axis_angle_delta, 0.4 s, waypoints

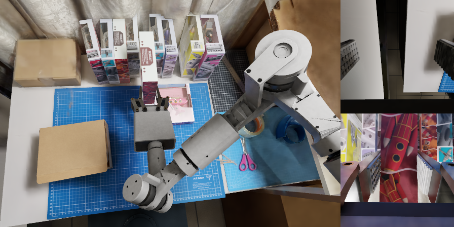R 476 -82 195, 89 -3 -46, 3 100 0, 38. L 377 432 159, -1 -1 -100, 1 -100 1, 81. Camera 234 -42 775, 28 -16 -95, -12 -98 13

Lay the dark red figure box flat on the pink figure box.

right position: -5.1 -1.7 1.0; rotation: 0.98 0.12 -0.13 20.0; gripper: 3.4
